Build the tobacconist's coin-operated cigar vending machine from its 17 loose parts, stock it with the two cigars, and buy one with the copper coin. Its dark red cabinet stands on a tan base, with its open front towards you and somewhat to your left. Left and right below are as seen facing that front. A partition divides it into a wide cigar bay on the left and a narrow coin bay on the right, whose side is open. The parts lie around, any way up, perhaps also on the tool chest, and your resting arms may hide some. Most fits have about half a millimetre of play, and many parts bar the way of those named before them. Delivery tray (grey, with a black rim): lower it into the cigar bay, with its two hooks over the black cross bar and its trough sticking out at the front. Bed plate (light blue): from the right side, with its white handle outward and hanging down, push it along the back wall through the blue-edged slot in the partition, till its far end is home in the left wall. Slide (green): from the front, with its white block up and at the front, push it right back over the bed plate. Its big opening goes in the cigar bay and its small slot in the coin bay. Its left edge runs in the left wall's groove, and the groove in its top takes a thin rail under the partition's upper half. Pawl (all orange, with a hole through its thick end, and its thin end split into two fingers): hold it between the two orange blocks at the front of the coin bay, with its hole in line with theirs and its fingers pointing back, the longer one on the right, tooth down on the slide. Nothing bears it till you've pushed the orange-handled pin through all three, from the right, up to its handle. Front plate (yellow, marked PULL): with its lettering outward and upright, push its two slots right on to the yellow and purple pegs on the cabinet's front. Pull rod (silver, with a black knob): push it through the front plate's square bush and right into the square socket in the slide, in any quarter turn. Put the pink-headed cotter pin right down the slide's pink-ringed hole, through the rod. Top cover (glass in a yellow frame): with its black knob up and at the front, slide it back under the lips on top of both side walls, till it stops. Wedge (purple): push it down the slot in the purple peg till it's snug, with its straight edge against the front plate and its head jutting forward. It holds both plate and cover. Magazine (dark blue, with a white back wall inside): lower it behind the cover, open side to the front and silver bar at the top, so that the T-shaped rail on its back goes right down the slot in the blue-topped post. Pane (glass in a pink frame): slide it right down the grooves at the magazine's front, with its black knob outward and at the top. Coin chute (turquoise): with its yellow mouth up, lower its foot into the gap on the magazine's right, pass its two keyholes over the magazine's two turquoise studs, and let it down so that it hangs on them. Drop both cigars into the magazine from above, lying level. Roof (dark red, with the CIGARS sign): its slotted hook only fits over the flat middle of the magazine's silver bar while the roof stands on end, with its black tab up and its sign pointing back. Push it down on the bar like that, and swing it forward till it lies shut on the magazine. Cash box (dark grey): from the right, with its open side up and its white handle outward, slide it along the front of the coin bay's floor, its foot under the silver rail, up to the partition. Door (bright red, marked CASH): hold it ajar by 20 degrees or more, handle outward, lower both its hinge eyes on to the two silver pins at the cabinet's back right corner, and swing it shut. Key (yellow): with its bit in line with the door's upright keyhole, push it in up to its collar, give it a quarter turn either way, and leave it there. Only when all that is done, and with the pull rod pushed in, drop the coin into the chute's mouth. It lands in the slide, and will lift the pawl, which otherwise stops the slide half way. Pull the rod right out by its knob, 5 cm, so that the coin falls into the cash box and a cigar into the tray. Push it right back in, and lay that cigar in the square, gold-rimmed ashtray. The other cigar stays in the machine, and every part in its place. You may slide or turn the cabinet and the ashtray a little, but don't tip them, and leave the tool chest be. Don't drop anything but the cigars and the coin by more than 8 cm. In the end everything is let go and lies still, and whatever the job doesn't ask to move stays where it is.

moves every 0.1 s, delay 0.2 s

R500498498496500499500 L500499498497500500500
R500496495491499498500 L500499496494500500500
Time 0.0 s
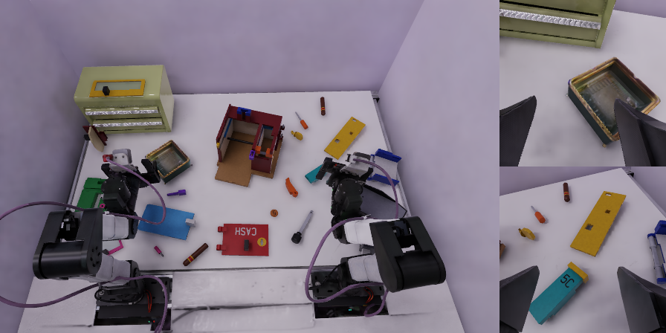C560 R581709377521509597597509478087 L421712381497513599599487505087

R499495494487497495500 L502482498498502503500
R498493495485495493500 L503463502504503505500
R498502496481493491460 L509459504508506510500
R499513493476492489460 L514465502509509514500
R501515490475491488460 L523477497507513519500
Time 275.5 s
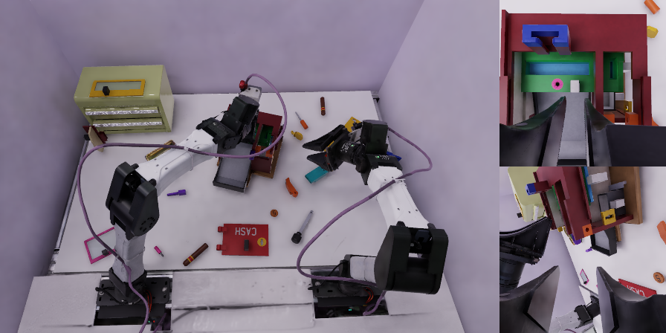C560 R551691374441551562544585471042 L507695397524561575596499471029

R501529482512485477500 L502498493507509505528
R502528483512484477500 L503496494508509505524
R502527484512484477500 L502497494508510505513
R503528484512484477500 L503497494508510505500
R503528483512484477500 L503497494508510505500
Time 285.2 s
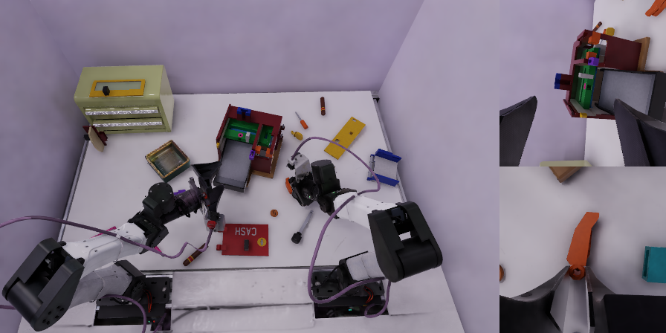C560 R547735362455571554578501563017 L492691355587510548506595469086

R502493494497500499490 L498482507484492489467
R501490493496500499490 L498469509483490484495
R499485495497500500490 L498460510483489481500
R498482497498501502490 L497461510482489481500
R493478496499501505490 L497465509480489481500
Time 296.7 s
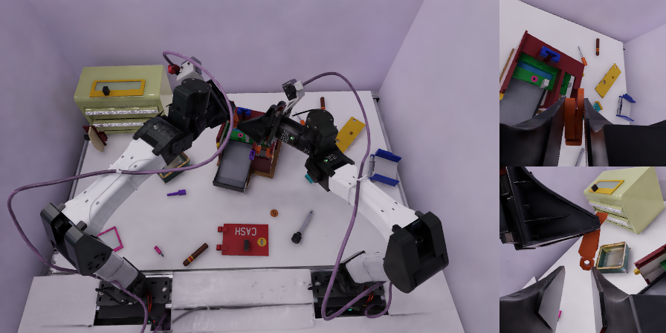C560 R504654373415496553542555572030 L495653388531537587580440497019

R513508494497500498500 L500497500
R513510494497500498500 L500497500
R513512494496500498500 L500497500
R512514495496500498500 L500497500
R509512497496500498500 L500498500
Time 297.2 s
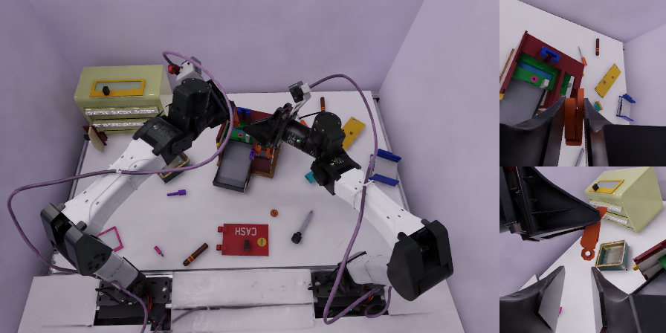C560 R507654370415495553542554573030 L495653388531537588580440497019

R506512499496500498500
R505511500496500498500
R505511500496501498500
R505511500496501498500
R505510500496501498500
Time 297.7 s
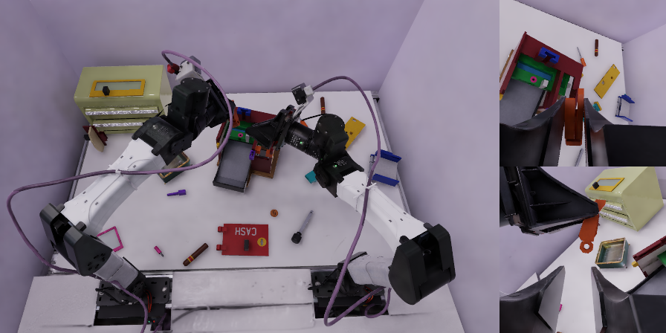C560 R508654370415495552542554573030 L495652388532536588579439496019

R504507500497500499500
R502504500
hold
hold
hold
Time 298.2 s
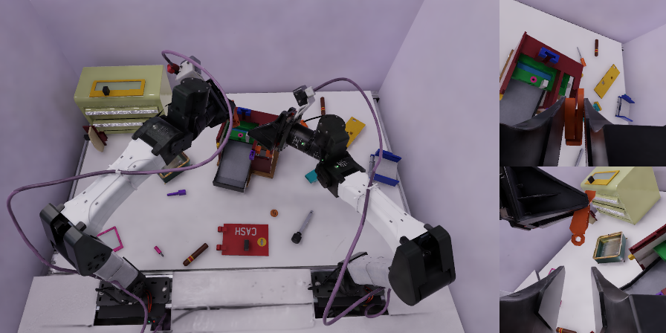C560 R510657370415499553543556570030 L495652388532536588579439496019

hold
hold
R506504502494502501540
R512509503488504502540
R520514506481507504540
R524517507477508505520
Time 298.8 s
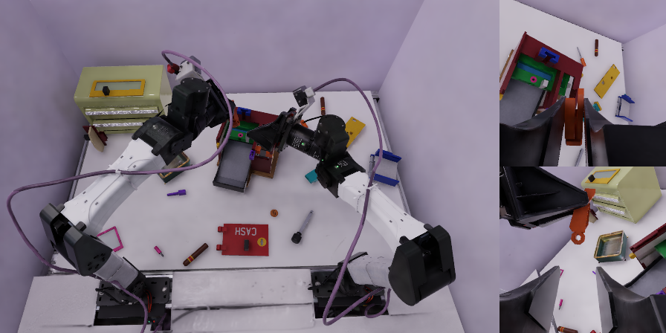C560 R511658370416500554543559568068 L495652388532536588579439496019

R526519507475509506515
R526521507474509506506
R527522505473509507500
R527522505473509507500
R527522504473509507500
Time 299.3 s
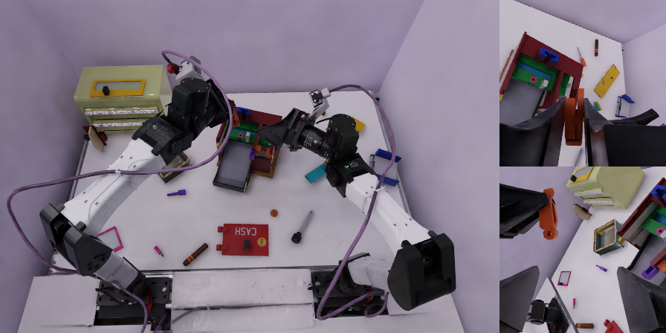C560 R521663373422510562545577544087 L495652388532536588579439496019

R526522504473509508500
R526523503473509508500 L507510503500502508490
R526523502473509508500 L513520506500504515490
R525523502473509508500 L521532510499506522490
R524523501474508508500 L529548513497508526490
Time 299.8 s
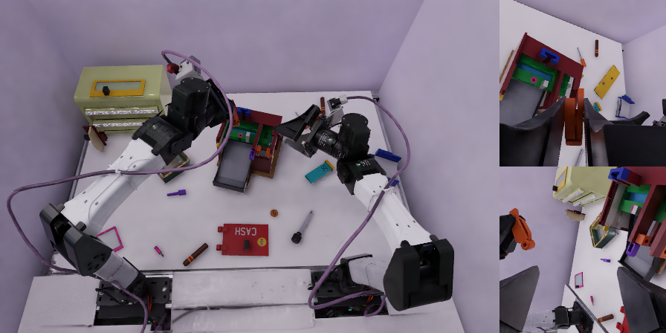C560 R531669376429521567542589516087 L495651388531536588580440496019

R516518500479506507500 L524550511495507524490
R515516502481506506500 L522552510495507524490
R515516504482506506500 L521547509496507524490
R515514505484505506500 L520538508498506521490
R518514505483506506500 L524544507497507523490
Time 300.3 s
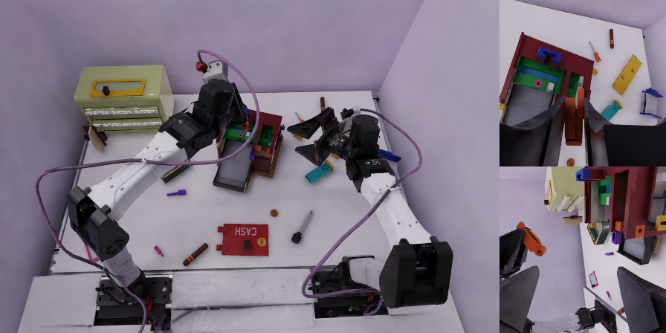C560 R540675376435533568535593488087 L504661392529542586590457490019

R518513504482507507500 L524551507496508524490
R514510503484506506500 L519545507497507522490
R516510505483507507500 L519547506497507522490
R518509506483507508500 L518547505497507522490
R515504507487506506500 L515537504497506518490
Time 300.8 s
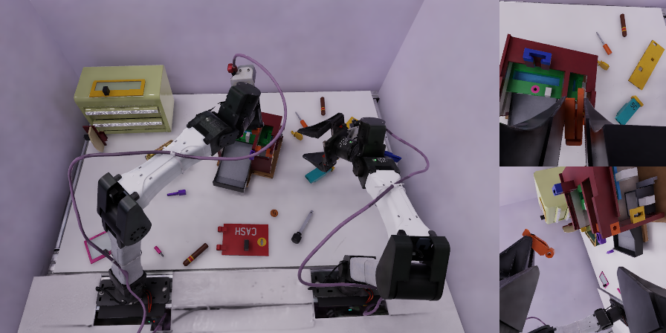C560 R547682377439543567526590466087 L514671396527547584595475483019

R509500505492503504500 L514538503497506517490
R500496503496500503500 L511538502497505516490
R498493503 L507532501497504514490
R498493504 L510530502498504512490
R499493504 L510528502498504511490
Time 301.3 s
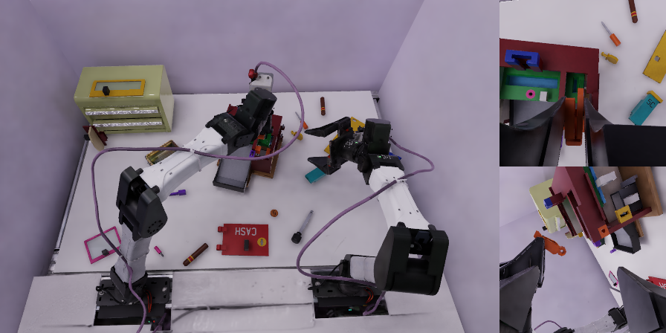C560 R552686378442549565518586452087 L521680398525551582597489477019

R499494504 L508524502498503509490
R499497502 L506526501498502508490
L504527499498502508490
L503526499498502507490
L502529498497502507490
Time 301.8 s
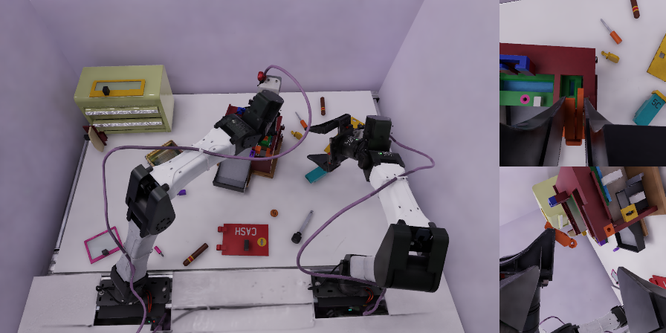C560 R551684379440548564518586452087 L523683399525551582597492475019

L501532498497502508490
L499536497496501509490
L499536496496501509490
L500533497496501508490
L500530497496502507490
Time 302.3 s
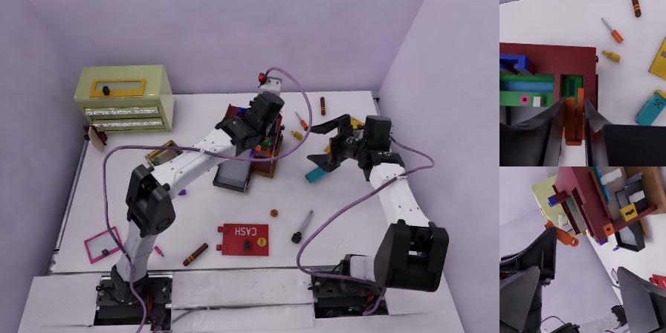C560 R551684379440548564518586452087 L523684399524552582597494475019

L500528498496502507490
L500528498496502507490
L500527498496502507490
L500527498496502507490
L500526497497502506490
L500520497497501505490
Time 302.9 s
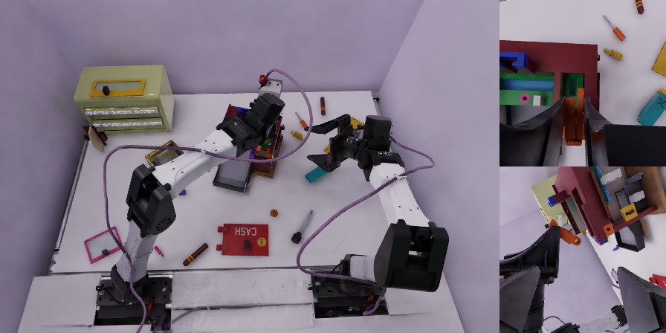C560 R551684379440548564518586452087 L523687399524553582597496475019

L501509497
L502497499
L501492500
L500491501
L499491501
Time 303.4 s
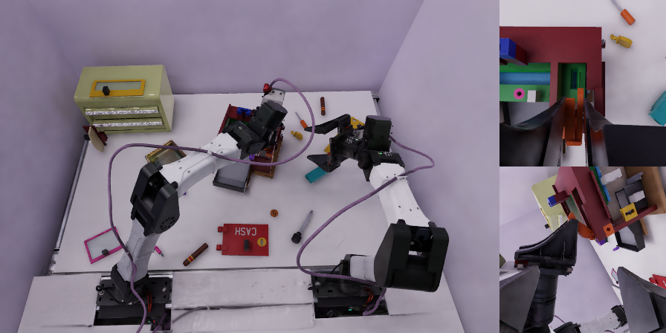C560 R551684379440548564518586452087 L524694398522557579596500473019

L499492501
L499495500
L498496500
L498497500
L498498500
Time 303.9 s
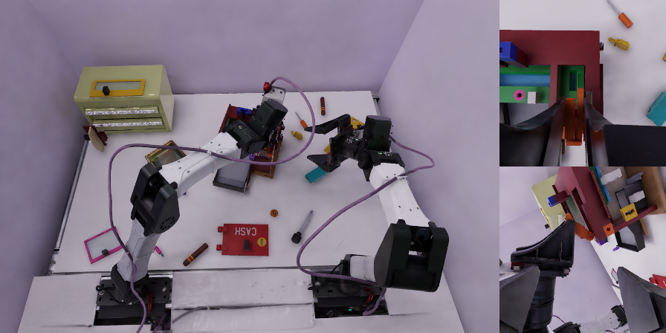C560 R551684379440548564518586452087 L524692398522556580596499473019

L499498500
L499497500
L499497500
L499498500
L500500500
L499501501
L499502502
L499503502
L499505501
L500506501
L500507501
L500507501
L501507501500501500490
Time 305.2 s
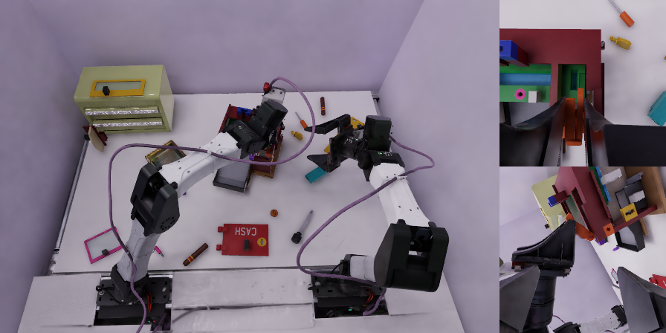C560 R551684379440548564518586452087 L523693398522557580596500474019

L501506501
L501505501
L501505501
L501505501
L501505501
L501505501
L501505500
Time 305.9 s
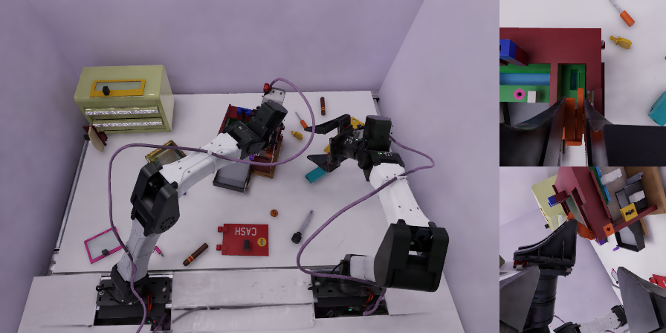C560 R551684379440548564518586452087 L524694398522556580596500474019

L501503500
hold
hold
hold
hold
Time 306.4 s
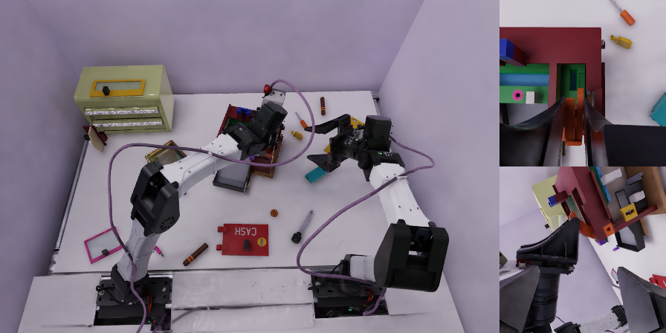C560 R551684379440548564518586452087 L524695398522556580596500473019

L500502500
L499502500
L499503500
L499503500
L499502501500499501490
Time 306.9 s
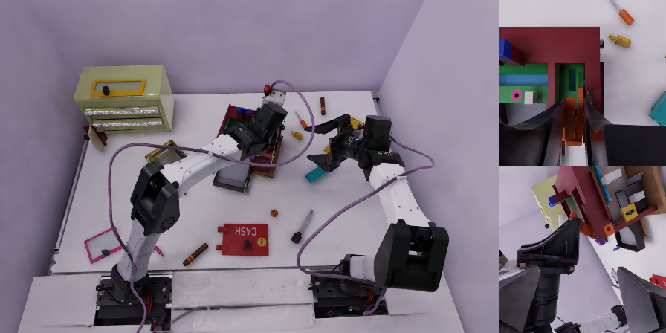C560 R551684379440548564518586452087 L524695398523557579596500473019

L499501502
L499502502
L499503502
L499504502
L499504502
L499505502
L499506502
L499507501500499500490
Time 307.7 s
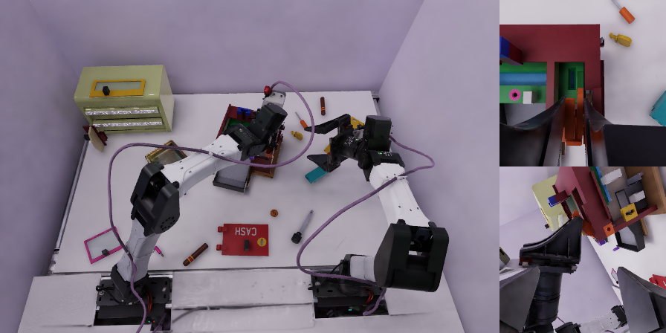C560 R551684379440548564518586452087 L524696398523557579596500472019

L498507501
L498507501
L498503501
L498501502
L498500502
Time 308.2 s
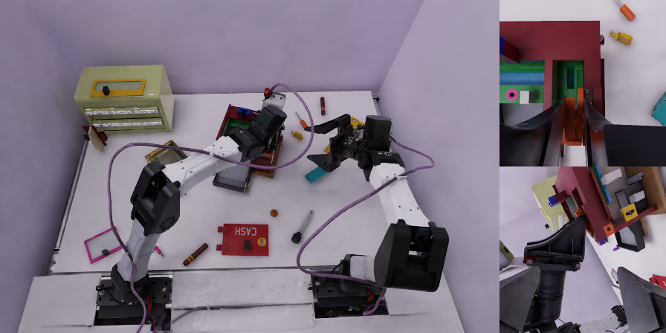C560 R551684379440548564518586452087 L524698398523557579596500472019

L498500502
L498500502
L498500502
L498500502
L498500502
L498500502
L498500502
L498500502
L498500501
L499502500502500499490
L500503499504500499490
L500504499505500499490
L499499498506501498490
L500491498506501499490
L500492497505502500490
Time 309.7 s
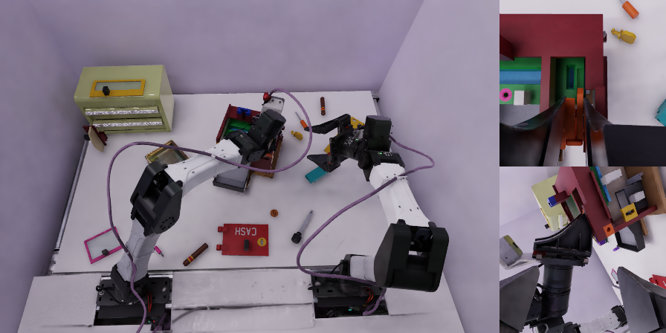C560 R551684379440548564518586452087 L524702398523555580596499473019

L500493497503502501490
L500494497503502501490
L500495496502502502490
L500495496
L500495496
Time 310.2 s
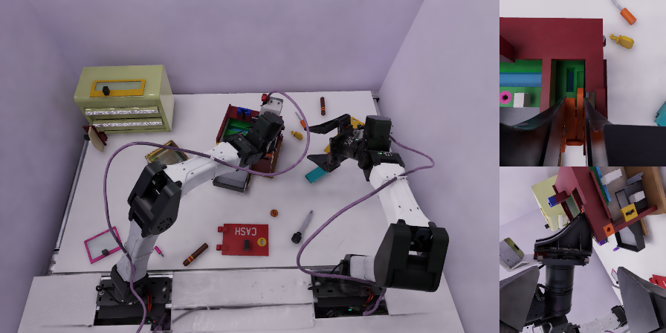C560 R551684379440548564518586452087 L524702399524552582596498473019

L500495496
L500495496
L500495496
L499495496
L499495496
L499495496
L498496497
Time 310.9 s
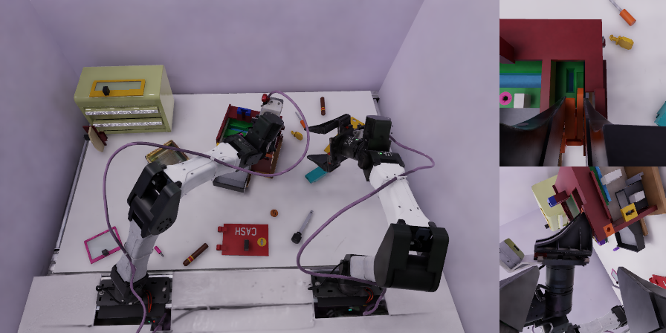C560 R551684379440548564518586452087 L524702399525552582596499472019

L499497498
L498498499
L498498499
L498498499
L499498498
L498498499
L498499499
L498499499
L499499499
hold
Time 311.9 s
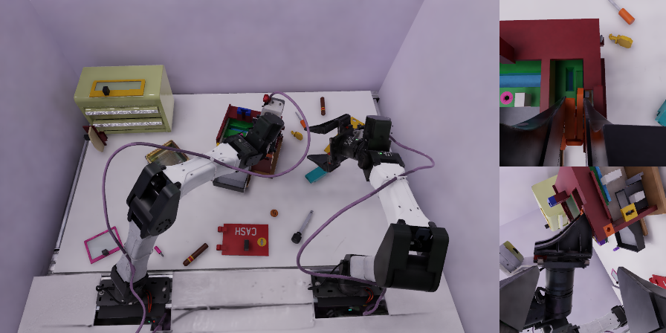C560 R551684379440548564518586452087 L524701398525552582596500471019

hold
hold
hold
hold
hold
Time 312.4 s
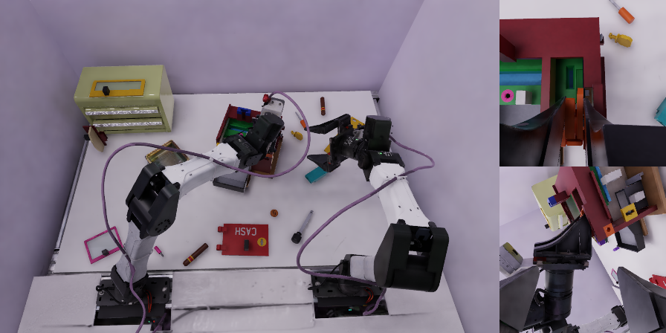C560 R551684379440548564518586452087 L524700397525552582596500471019

R503505507505498495460
R506509514509496489460
R509516521513494484464
R510518526516492481491
R511515529519491479495
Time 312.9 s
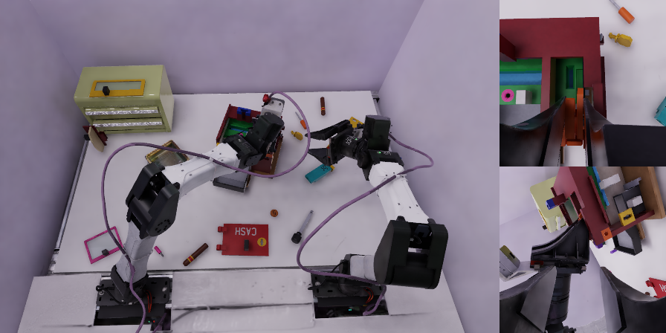C560 R552688381442550564523586454046 L524700397525552582596500471019

R511513532521490477500
R512512533522490476500
R512513534522489476500
R513514535522489476500
R513514535522489475500
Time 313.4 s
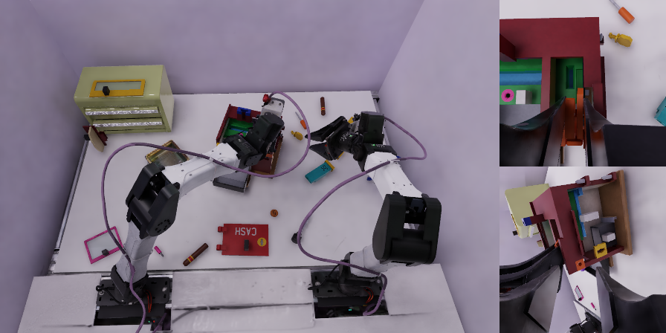C560 R556696389446552566544585469041 L524700397525552582596500471019

R514513535522489475500
R513512535522489475500
R512512536522489475500
R512512536522489475500
R511513535521489476500
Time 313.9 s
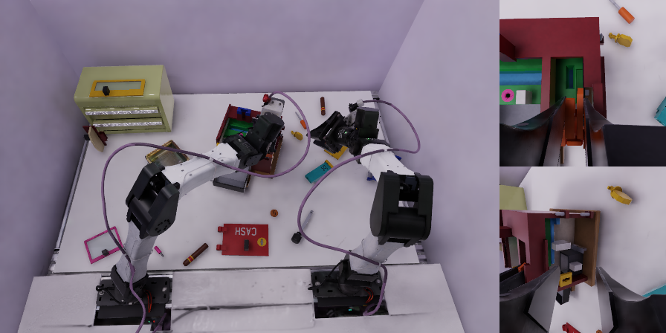C560 R561707401452553570568573492041 L524700397525552582596500471019

R510512535521489476500
R509511535521489476500
R508511535520489476500
R508509536521489476500
R508507537521489476500
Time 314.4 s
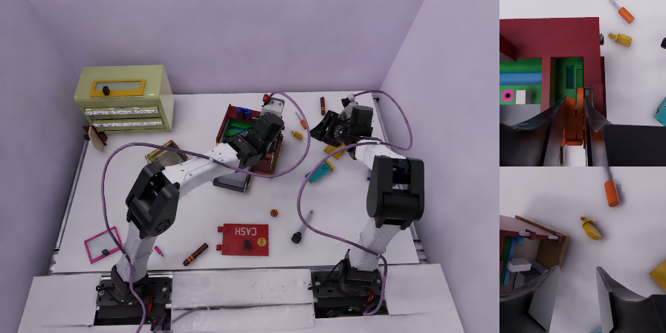C560 R566717411457552574584553512041 L524700397525552582596500471019

R506501529518491481500
R505499527517492482500
R504497525516493484500
R503497524515494486500
R500499521511495489500
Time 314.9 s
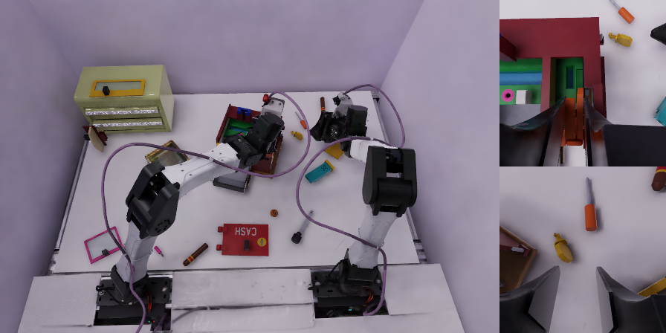C560 R569722419460549577591532527041 L524700397525552582596500471019

R497499517508496493500
R495497515506497495500
R494497514505497496500
R494498512504498497500
R494500512504498497500
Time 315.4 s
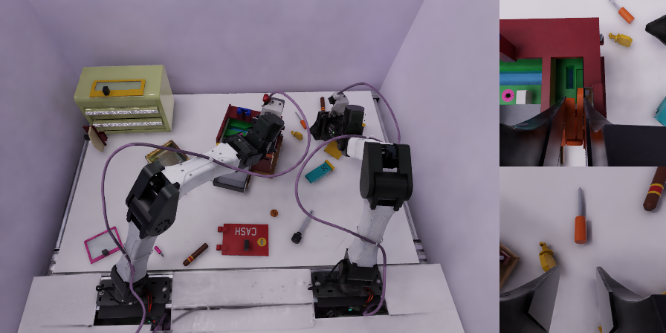C560 R569725423461548579592524531041 L524700397525552582596500471019

R495499511504498497500
R496497509504498497500
R497494508504498498500
R497491508504498498500
R497491508504498498500
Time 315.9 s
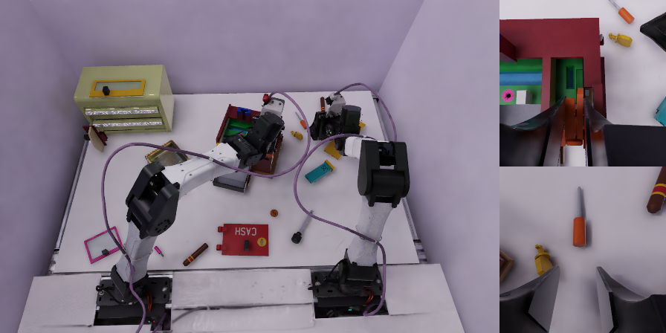C560 R568728425461548578592522532041 L524700397525552582596500471019

R497492507504498498500
R497494505503499499500
R497498502
hold
hold
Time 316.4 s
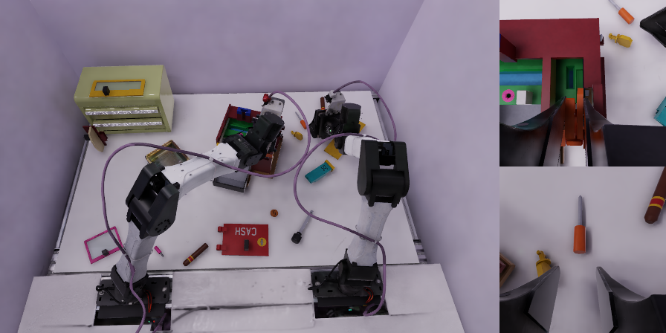C560 R568726427461546579592520534041 L524700397525552582596500471019

hold
hold
R498506505
R495511510
R493516515
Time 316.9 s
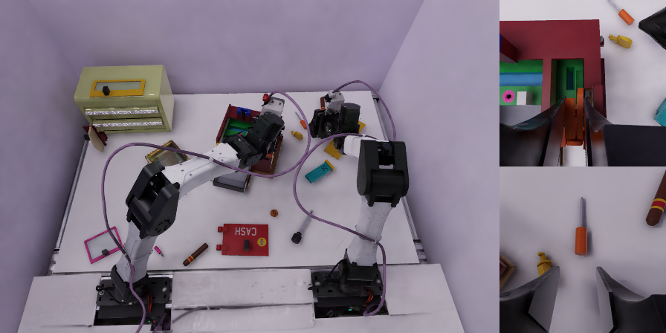C560 R567726427461546580592520534041 L524700398525551582596500471019

R491516514 L500502499
R493511511
R495506510
R497502510
R497501510
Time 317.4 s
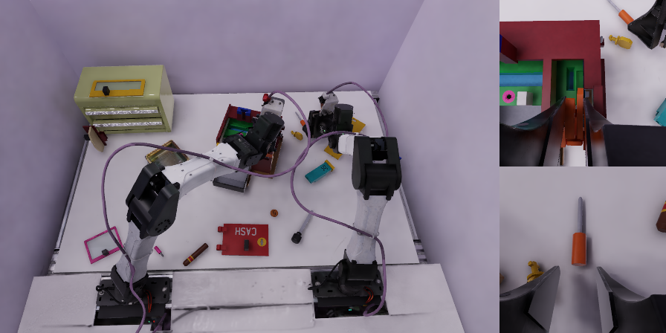C560 R565733431460547579592519535041 L524700398525551582596500471019

R496503509 L500502499
R496504508 L500502499
R497503505
R497502504
R498501504
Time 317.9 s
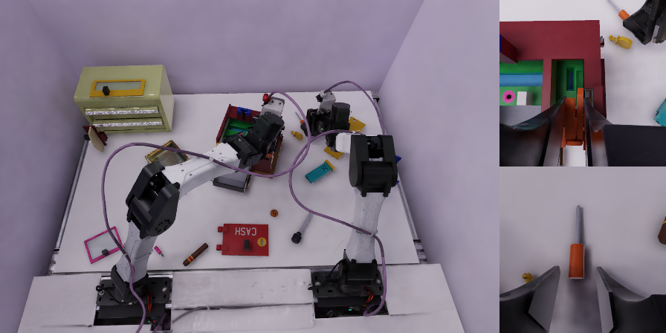C560 R564734435461546579592518535041 L524700398525551582596500471019

R498500504
R498500503
hold
hold
hold
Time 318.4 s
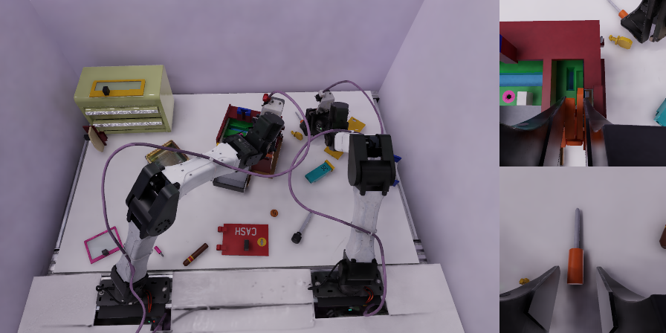C560 R563735436461546580592518535041 L524700398525551582596500471019

hold
hold
hold
hold
hold
hold
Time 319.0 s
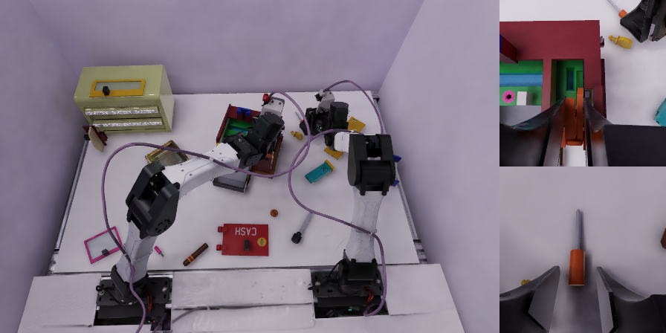C560 R563734436461546580592519534041 L524700398525551582596500471019

R500500499500501500460
R500500499500501500460
R500500499500500500473
R500500499500500500485
R501500499500500500485
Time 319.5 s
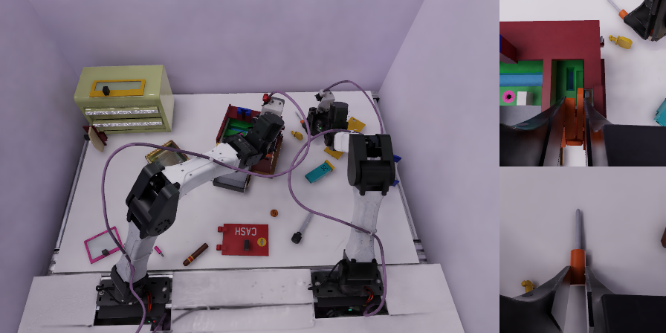C560 R563735436461546580592520533016 L524700398525551582596500471019

R501500499500500500485
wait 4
R500495497499500499490
R500491495498499499490
R499480493499496498490
R498469491501492497490
R500461482504486494490
R502453476507481492490
R503453466510477491490
R508460457509476490490
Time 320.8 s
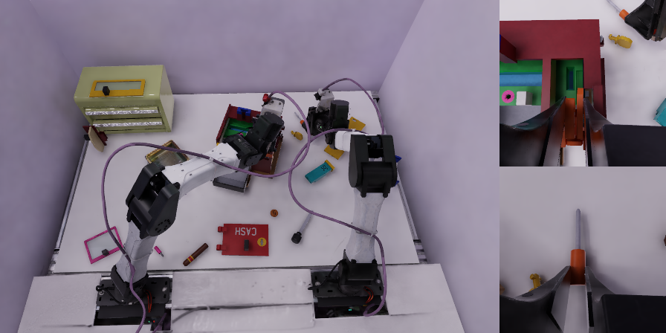C560 R562729433457547577590516541016 L524700398525552582596500471019

R507475463506481493490
R504482460505481493490
R501484456506480493490
R500487457504482494490
R501482455506481494490
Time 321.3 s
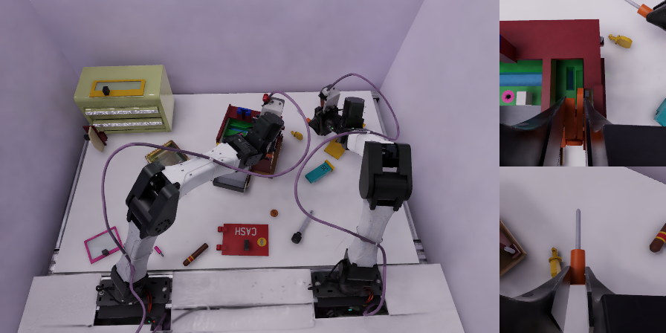C560 R564719422446544571580503559016 L524700398525552582596500471019

R500479455508481494490
R499486460506484496490
R497489456506483496490
R495489456506482496490
R493492446507479496490
